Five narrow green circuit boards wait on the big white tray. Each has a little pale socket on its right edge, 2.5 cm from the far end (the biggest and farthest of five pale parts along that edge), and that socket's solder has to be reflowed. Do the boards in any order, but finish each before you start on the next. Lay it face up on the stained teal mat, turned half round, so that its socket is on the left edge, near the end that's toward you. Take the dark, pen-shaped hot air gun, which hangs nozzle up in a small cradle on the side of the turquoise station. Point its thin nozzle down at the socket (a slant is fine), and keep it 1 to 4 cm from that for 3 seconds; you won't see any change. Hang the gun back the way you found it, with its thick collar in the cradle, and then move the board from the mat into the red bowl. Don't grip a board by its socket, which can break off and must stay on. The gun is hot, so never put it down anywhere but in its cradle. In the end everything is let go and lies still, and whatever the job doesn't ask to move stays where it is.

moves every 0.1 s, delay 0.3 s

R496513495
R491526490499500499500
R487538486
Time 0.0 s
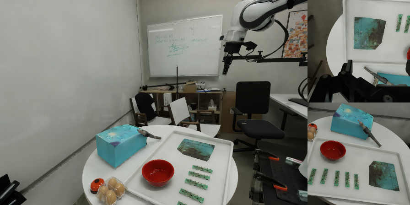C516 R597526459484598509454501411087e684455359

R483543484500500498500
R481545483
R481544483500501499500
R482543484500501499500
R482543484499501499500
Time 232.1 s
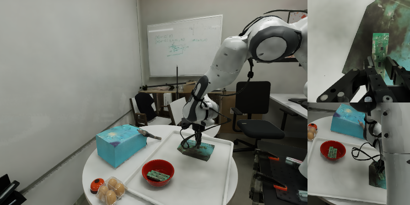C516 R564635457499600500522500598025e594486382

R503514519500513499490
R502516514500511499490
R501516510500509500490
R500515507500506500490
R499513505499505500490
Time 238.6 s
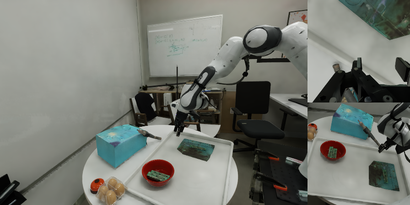C516 R531622480473596504514508401059e615487420

R463501510504480505500
R461501510503480505500
R460501511503478506500
R463501510503480505500
R461502511504479506500
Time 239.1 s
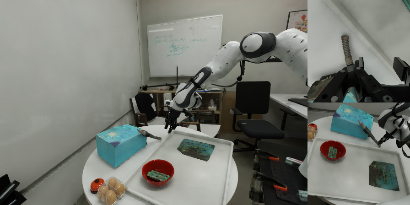C516 R516619484462593503533516407053e616494426

R458504511504478506500
R460505508504479505500
R464520506503483504500
R469533504502486503500
R473540502502488502500
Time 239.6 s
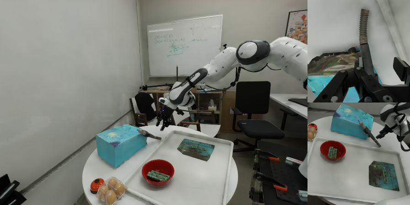C516 R502615489453588498550524417053e615503430

R479536500502491500500
R483533498502493499500
R486528496502494498500
R489525495502494498500
R491523495502494498500
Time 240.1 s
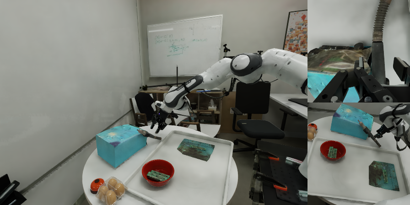C516 R493622491449586494557528423053e612517433

R493521495502494498500
R494520494502494497500
R495516494502494497500
R495515493502494497500
R496516493502494497500
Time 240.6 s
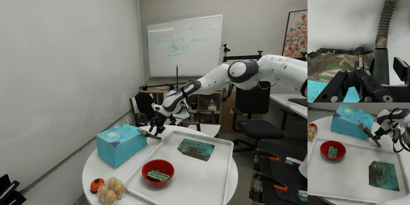C516 R491629492448585494557529423053e609525433

R496517493502495497500
R497515493502495497500
R497513493502495497500
R497511493502494497500
R498509493502494497500
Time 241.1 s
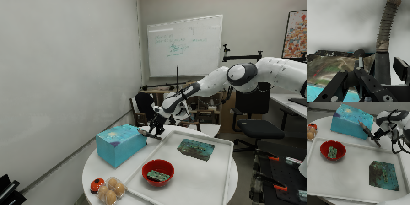C516 R490631492448585494557529423053e609527432

R498509492502494497500
R498509492502494497500
R498508493502496497500
R499506496502497498500
R501503500
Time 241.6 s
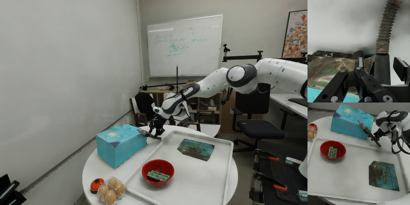C516 R489632491449585493558529424053e608529432

R502501502
R502500502
R502499501
hold
hold
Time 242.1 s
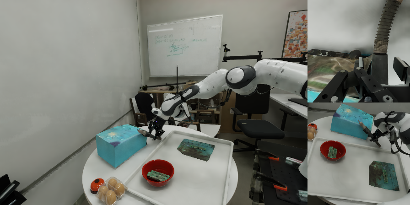C516 R489634490450586493562529427053e607530431

hold
R501500499500500500460
R501500499500500500460
R501500499500500500460
R501500499500500500460
R501499499500500500470
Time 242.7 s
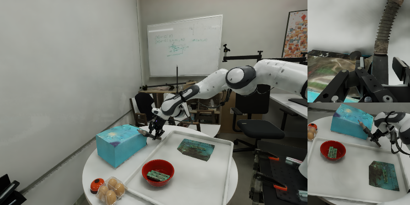C516 R489634490450587493562529427040e607530431

R501499499500500500476
R499493497496500503476
R498487495492500506476
R498475495494500504490
R499463497497500502490
R506456494500502496490
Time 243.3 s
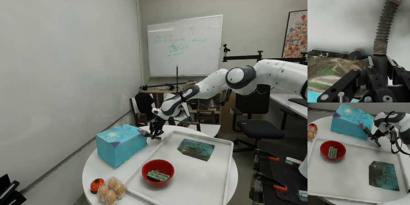C516 R489634490450586492561529427024e607530431

R514451489500504491490
R530458484498508484490
R543467482496511480490
R552476481495513477490
R557480481495514477490
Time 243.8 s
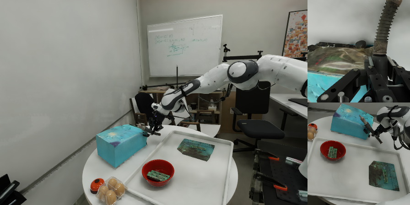C516 R489623489453588493560526425024e608521431

R557482481495514477490
R556481480494514477490
R555481479494515477490
R553481479495515477490
R552481479495514478490
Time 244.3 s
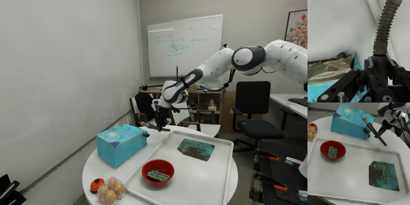C516 R505617484474596492554507416024e608505426

R551482479496514478490
R551483479496514478490
R550484479496514478490
R549484479495514478490
R549485480495514478490
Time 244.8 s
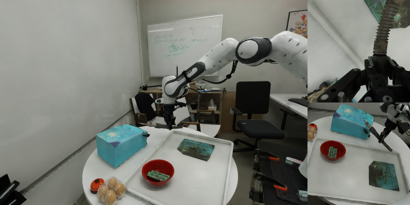C516 R523613478501599486538487409024e609496421

R548486481496514478490
R547486481496514478490
R545487481496514478490
R544487482496513479490
R543488483496513479490
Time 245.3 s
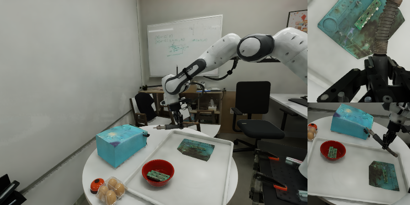C516 R542609471525594477517472405024e608493419

R542488484496513478490
R542489484496513478490
R540492484496513478490
R539495484495513478490
R539498484495513478490
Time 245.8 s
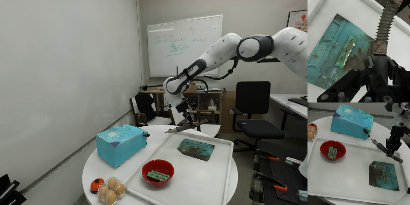C516 R562605464547580463489464407024e608493418

R538500484495514478490
R538500484495514478490
R537500484495514478490
R535500483494514479490
R521500487496511486490
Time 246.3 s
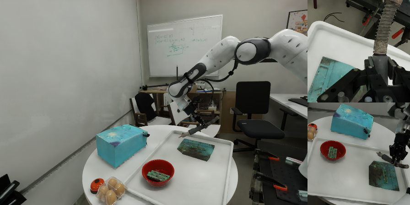C516 R579603458559564451467464413024e608496420

R518500487496511487490
R516499488496511488490
R516498487496510488490
R512499490496509491490
R509500490497508492490
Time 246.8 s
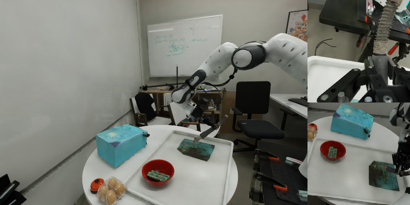C516 R593603454566547441449470420024e607500422

R507499491497507493490
R505499491497507494490
R504499491497507495490
R504500491498506495490
R504500491498506495490
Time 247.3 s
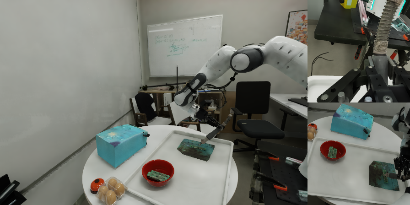C516 R600603452566537435439475425024e608503424

R504499491498506495490
R502499491497506496490
R500499492498505498490
R497500493498504499490
R496499493498504499490
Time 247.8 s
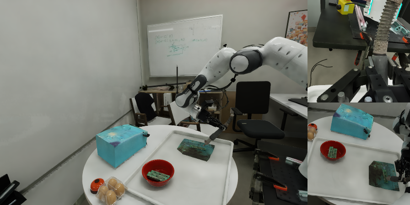C516 R603603451566533432436478427024e608504425

R495499493498504499490
R495500494499503499490
R496500496
R497500498
R498500499
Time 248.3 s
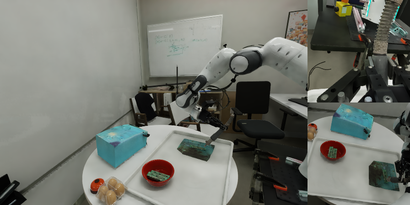C516 R603603450565531430434478428024e608504425

hold
hold
hold
hold
hold
hold
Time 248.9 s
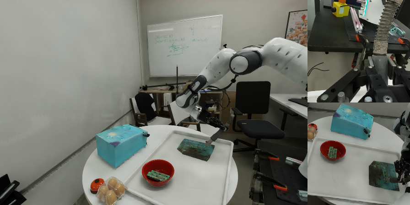C516 R603603449564530429432478430024e608505426

hold
hold
hold
hold
hold
hold
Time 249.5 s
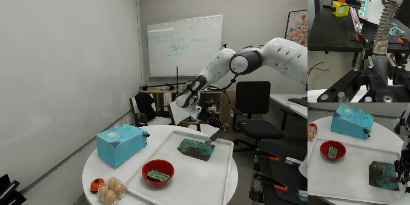C516 R602603449564531429432478430024e608505426

hold
hold
hold
hold
hold
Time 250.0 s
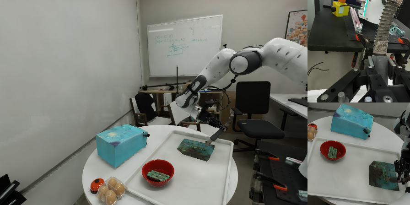C516 R602603449564531429432478430024e608505426

hold
hold
hold
hold
hold
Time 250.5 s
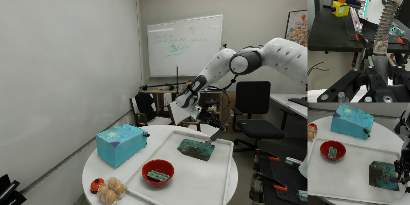C516 R602603449564531429432478430024e608505426

hold
hold
hold
hold
hold
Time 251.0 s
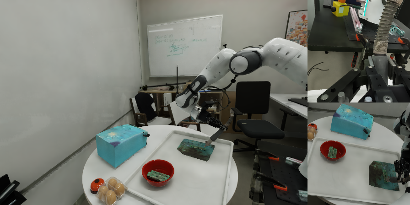C516 R602603449564531429432478430024e608505426

hold
hold
hold
hold
hold
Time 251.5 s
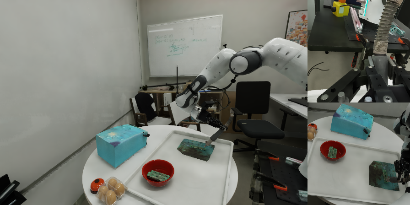C516 R602603449564531429432478430024e608505426

hold
hold
hold
hold
hold
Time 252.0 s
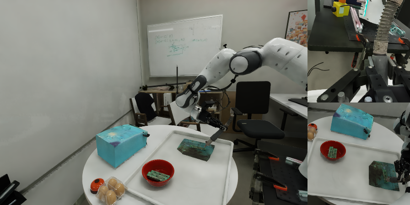C516 R603603449564531429433478430024e608505426

hold
hold
R487500504501497507490
R474500509502494513490
R462500514504490519490
R456499517506488522490
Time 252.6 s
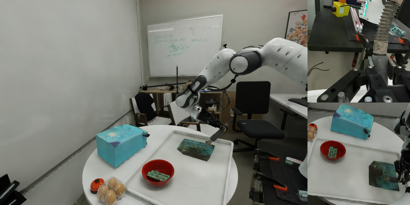C516 R602603449564531429433478429024e608505426

R454498517506487524490
R453497517506487525490
R454498517506486525490
R455499518506486524490
R455499517506486524490
